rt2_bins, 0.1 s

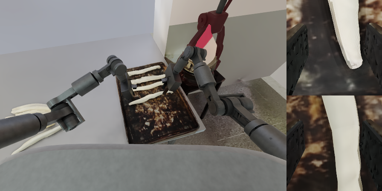R 614 -132 122, -2 28 -96, 100 7 0, 40. L 563 86 118, 5 -23 -97, -98 -19 0, 39. Base. Camera 63 -2 808, 59 2 -81, 1 -100 -1

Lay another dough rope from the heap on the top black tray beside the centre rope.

0 126 132 128 127 128 124 146 129 132 129 128 128 117 149 128 128 128
